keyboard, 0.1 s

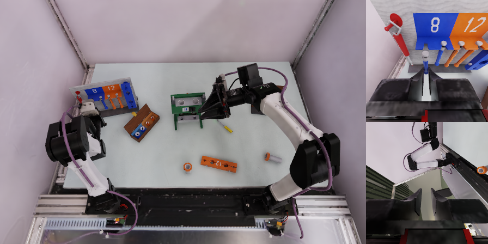R 56 650 422, -96 24 -12, 26 93 -25, 26. L -407 880 577, -21 14 97, 98 0 21, 10. Camera 960, -1 86 51, 100 1 0

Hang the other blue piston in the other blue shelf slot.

R> x1 L> a1 w2 x10
